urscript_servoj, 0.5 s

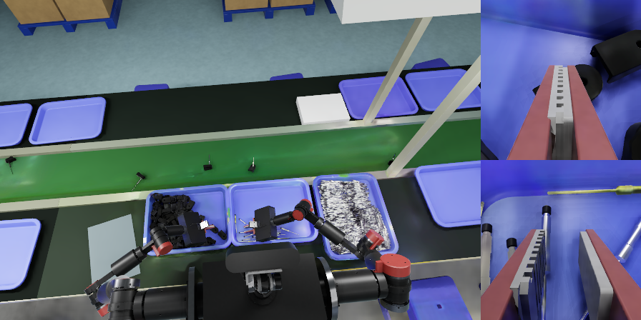R joints 132 -77 -144 -77 70 60 -48, 333 9 16, 8 72 -69, 100 -6 5, 17. L joints -93 -54 141 -123 -32 52 21, 351 174 42, 26 -65 -72, -96 -26 -10, 0. Camera -99 41 1347, 52 -2 -85, -8 -100 -3
servoj([2.3100, -1.3480, -2.5072, -1.3526, 1.2264, 1.0533, -0.8403]) # right
rq_move(193) # right
servoj([-1.6157, -0.9496, 2.4671, -2.1534, -0.5645, 0.9023, 0.3665]) # left
rq_move(255) # left

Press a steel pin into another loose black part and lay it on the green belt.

servoj([2.3088, -1.3497, -2.5093, -1.3536, 1.2225, 1.0577, -0.8344]) # right
rq_move(255) # right
